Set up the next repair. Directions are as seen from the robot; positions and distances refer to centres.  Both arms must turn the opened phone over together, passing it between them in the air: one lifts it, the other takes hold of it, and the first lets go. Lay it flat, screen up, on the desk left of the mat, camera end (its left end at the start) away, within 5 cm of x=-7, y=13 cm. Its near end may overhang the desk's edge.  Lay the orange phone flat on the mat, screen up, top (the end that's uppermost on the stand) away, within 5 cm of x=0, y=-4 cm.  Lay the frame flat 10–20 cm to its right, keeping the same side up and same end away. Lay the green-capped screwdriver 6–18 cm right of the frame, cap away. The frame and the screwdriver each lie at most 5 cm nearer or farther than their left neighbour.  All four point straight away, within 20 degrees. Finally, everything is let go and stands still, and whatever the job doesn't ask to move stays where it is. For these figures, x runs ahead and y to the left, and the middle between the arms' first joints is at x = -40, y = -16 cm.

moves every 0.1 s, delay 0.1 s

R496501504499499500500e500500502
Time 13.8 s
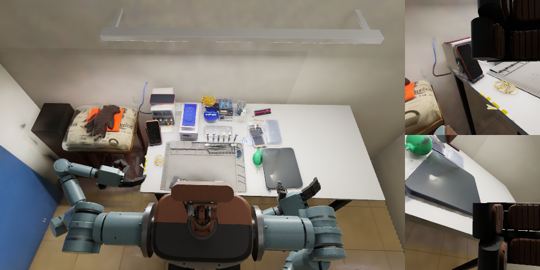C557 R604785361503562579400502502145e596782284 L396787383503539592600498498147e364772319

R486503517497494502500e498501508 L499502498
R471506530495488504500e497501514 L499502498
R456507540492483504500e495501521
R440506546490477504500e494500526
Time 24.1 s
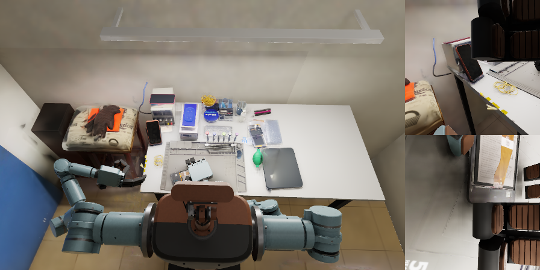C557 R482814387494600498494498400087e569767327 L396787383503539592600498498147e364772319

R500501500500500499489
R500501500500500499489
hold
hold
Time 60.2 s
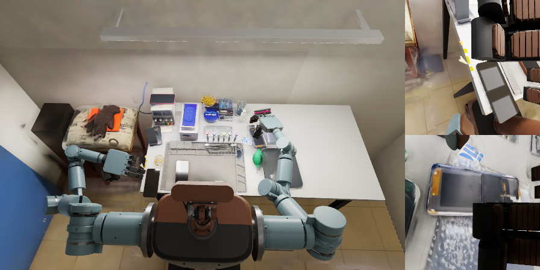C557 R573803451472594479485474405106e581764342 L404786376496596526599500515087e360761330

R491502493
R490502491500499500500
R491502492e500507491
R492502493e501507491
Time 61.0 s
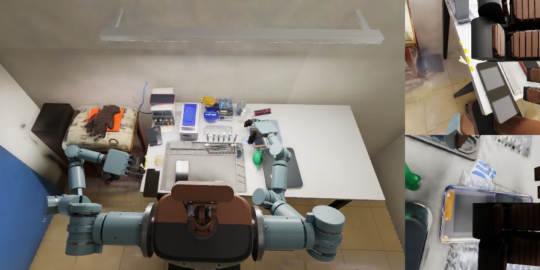C557 R565805444472594478487474404111e576768335 L404786376496596526599500515087e360761330

R491502492
R492504493
R491507493e501506491
R495504495e505506493
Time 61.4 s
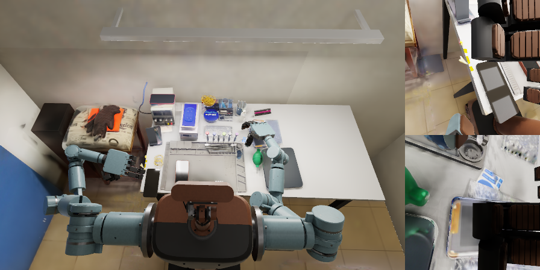C557 R561806441472594478488474404111e573770332 L404786376496596526599500515087e360761330

R500506498
R499509499
R498508498
R500506499
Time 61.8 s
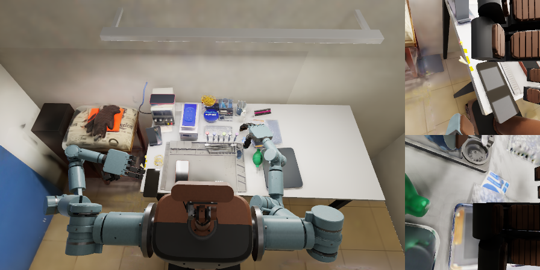C557 R559809439473594478488474404111e574771329 L404786376496596526599500515087e360761330

R500504500
R500503500
R506501501e512503501
R512500503e517503502
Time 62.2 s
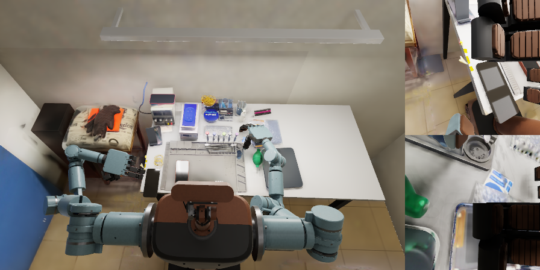C557 R559810439472593478488474404111e575771329 L404786376496596526599500515087e360761330

R512502502
R511501504
R511501506
R507500504
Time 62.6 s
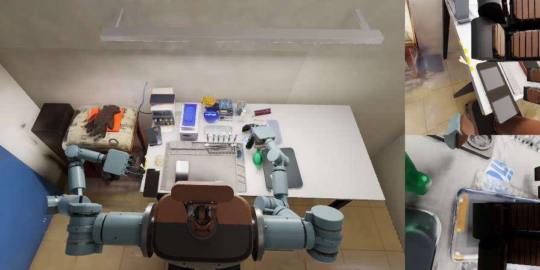C557 R564811440472593477488473404111e580772330 L404786376496596526599500515087e360761330

R508500503
R511500504
R513500505
R514500505
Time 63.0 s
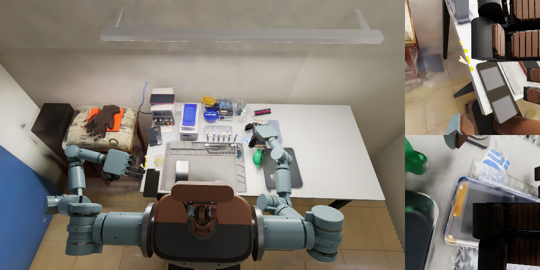C557 R568811442472593478488474404111e584772332 L404786376496596526599500515087e360761330

R509500502
R509499502
R512499503
R508500502
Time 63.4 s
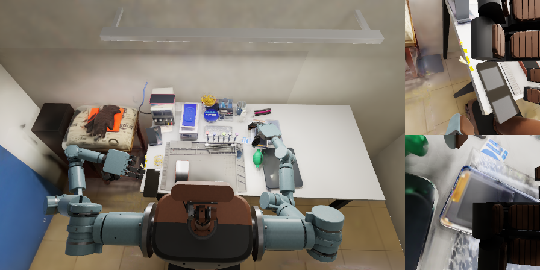C557 R572811443472594478488474404112e587771333 L404786376496596526599500515087e360761330

R508500501
R512500502
R509500501
R509500501
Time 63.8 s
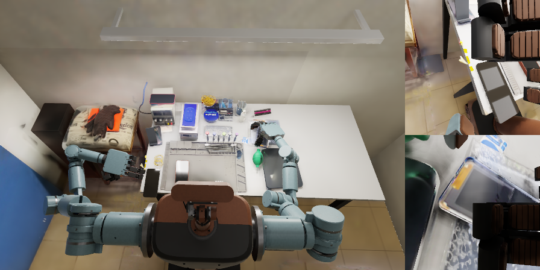C557 R577811444473594478488474404112e590771335 L404786376496596526599500515087e360761330

R513500501
R509499501
R509500500
R512500500
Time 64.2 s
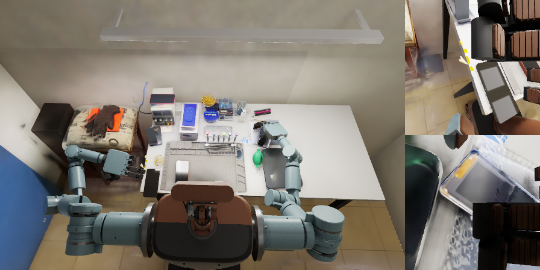C557 R581811444473594478488474404112e593771335 L404786376496596526599500515087e360761330

R510500500
R509501500500502500500
R511501500500503500500
R512501500500504499500
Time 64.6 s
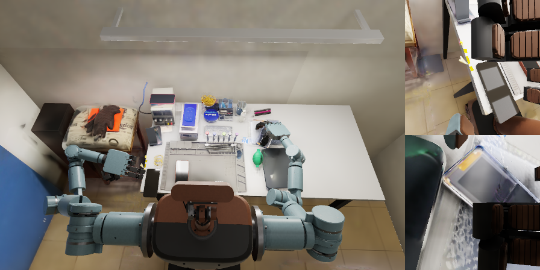C557 R584811444472594478487474404113e595771335 L404786376496596526599500515087e360761330

R513501499500504499500
R512500498500504500500
R511500498500504500500
R506501499
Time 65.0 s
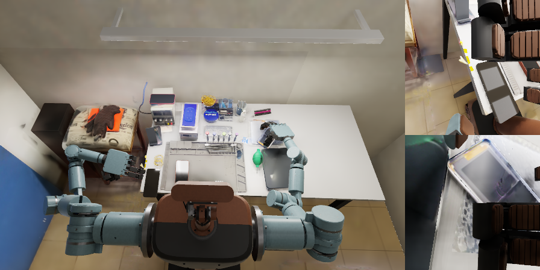C557 R590811444472594479481474405113e595772334 L404786376496596526599500515087e360761330

R506500499500502500500
R508500498500503500500
R508500499500503500500
R506500499
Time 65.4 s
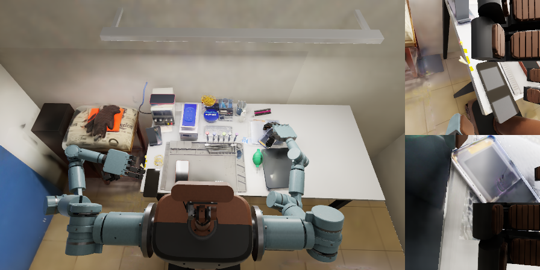C557 R594811443471594481477474406113e595773332 L404786376496596526599500515087e360761330

R506500498500502500500
R506500498500503500500
R506501499
R504501499500502500500
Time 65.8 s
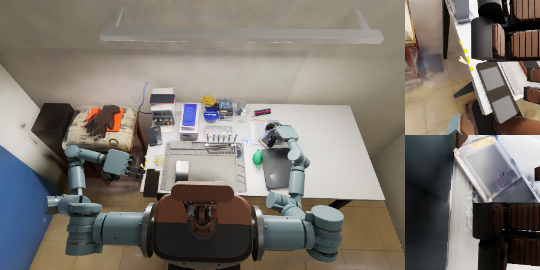C557 R596811442470594482474474407113e594773332 L404786376496596526599500515087e360761330

R504500498
R505500498
R504500499500502500500
R504500499
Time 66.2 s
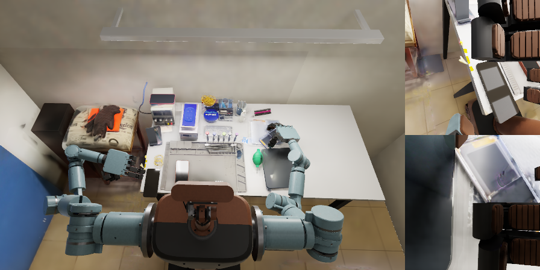C557 R598811442470594483471474408113e594774331 L404786376496596526599500515087e360761330

R503500498
R502500499
R502500500500501500500
R502500499
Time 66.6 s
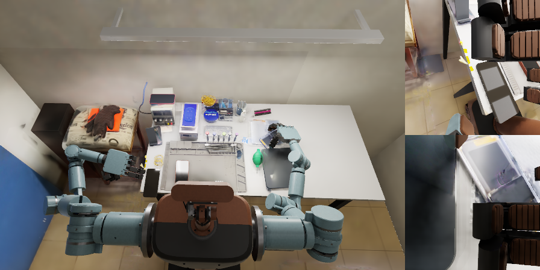C557 R599811441469594483470474408113e593774330 L404786376496596526599500515087e360761330

R502500499
R502500499500501500500
R502500499
R502500499
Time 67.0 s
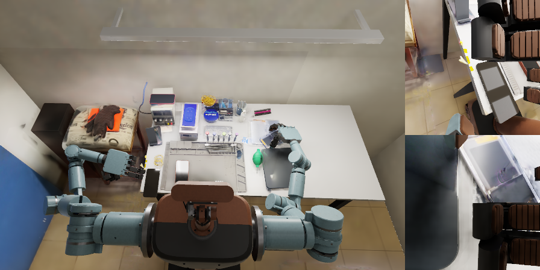C557 R600811441469594484469474409113e593774330 L404786376496596526599500515087e360761330

R503500499500501500500
R503500499
R502501499500501500500
R502500499e493500500
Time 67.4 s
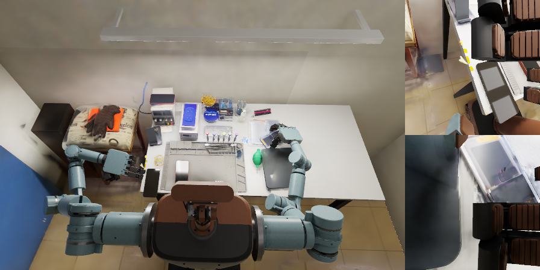C557 R601811441469594484468474409113e593775329 L404786376496596526599500515087e360761330

R501500499e493499501
hold
hold
hold
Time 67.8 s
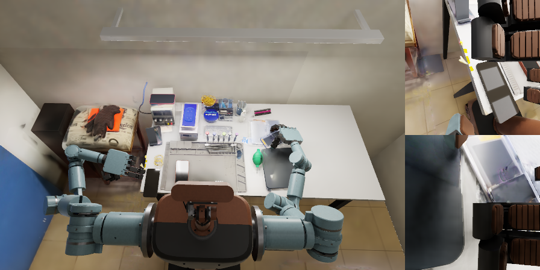C557 R601811440469594484467474409113e591774330 L404786376496596526599500515087e360761330

hold
R499496502
R497492505
R498489504
R500488501
R500488500
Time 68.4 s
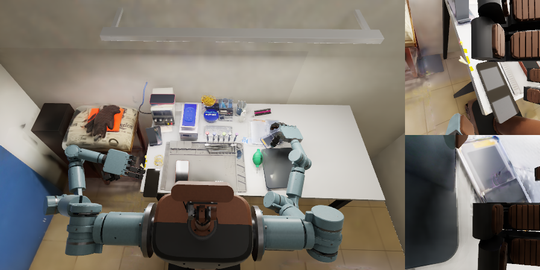C557 R601808441469594484467474409113e590774331 L404786376496596526599500515087e360761330

R500488500e490496505
R500493501e492497504
R499497501
hold
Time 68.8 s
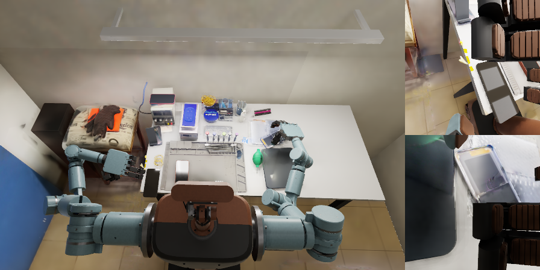C557 R601804442469594484467474409113e588772333 L404786376496596526599500515087e360761330

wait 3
R499500501e500500500
R498500503501497498500e503499502
R497501504502493495500e509498503
R496502505502491494500e515498504
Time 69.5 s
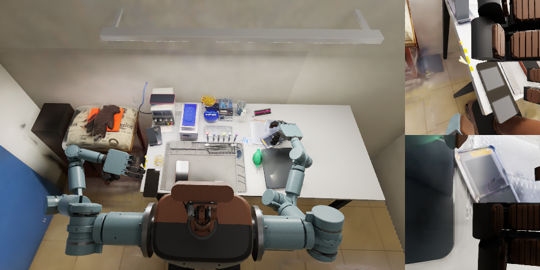C557 R600804442472595484470475408113e589772333 L404786376496596526599500515087e360761330

R496503505503490493500e519497505
R498503506504489493500e521496505
R500503505504488492500e524494507
R503503504505488491500e525494506
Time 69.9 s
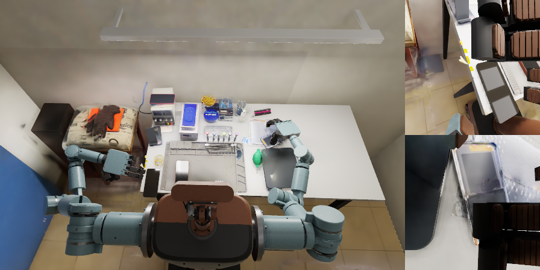C557 R598805444484598485482482403113e596771335 L404786376496596526599500515087e360761330

R506504503505489492500e525493505
R509504502505491494500e525492504
R512503502505493494500e524492502
R514503501504495494500e522492502
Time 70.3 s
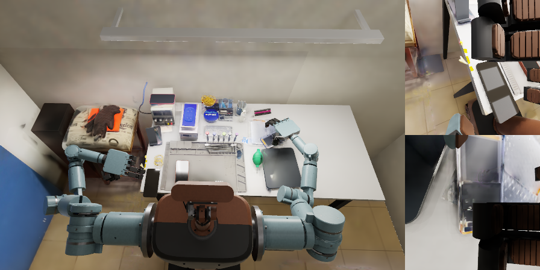C557 R601807446500600493499493400113e608768337 L404786376496596526599500515087e360761330

R515502501504496495500e519493501
R513501500504497496500e515494501
R511501500503499497500e511496500
R507501500e507497500
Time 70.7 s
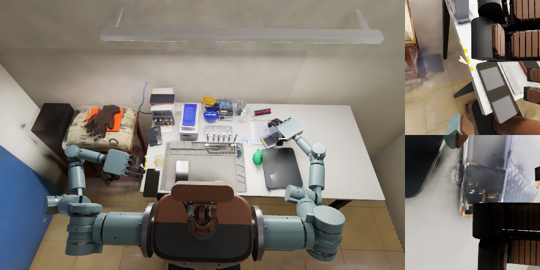C557 R606807446508600500504499400113e615765337 L404786376496596526599500515087e360761330

R503501500e503498501
hold
hold
hold
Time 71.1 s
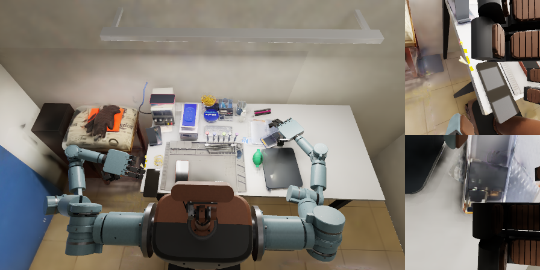C557 R607808446509600500505500400113e617765337 L404786376496596526599500515087e360761330

hold
R501505501500500500494
R501509501500500500494
R501510501500500500492
R502511502500500500494
R501507501
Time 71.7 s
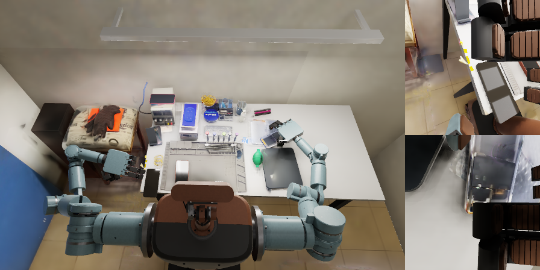C557 R608811446510600501504500400103e617763338 L404786376496596526599500515088e360761330

R500505500
R500506501
R500505502
R501503501
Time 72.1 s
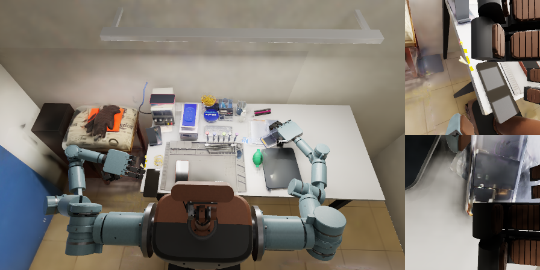C557 R608813447509600501505501400099e618761341 L404786376496596526599500515088e360761330

R501502500
R501502500
R500502500500500500460
R500501500500500500460
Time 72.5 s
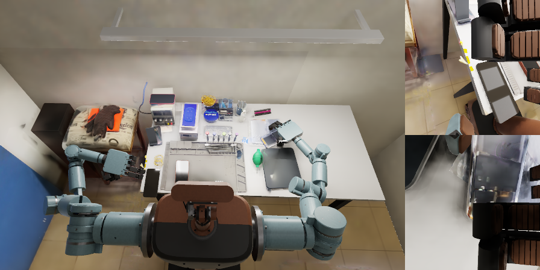C557 R608814447508600501505501400087e618760342 L404786376496596526599500515088e360761330

R500500500499500500494
R500501499499500500494
R500501500500500500494
R500495500500500500504
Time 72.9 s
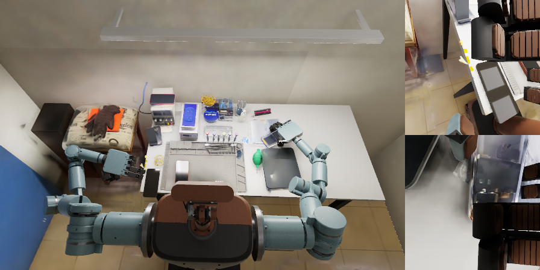C557 R608814447508600501505500400075e618760341 L404786376496596526599500515088e360761330

R500489500
R500488500
R500488500
R500489500
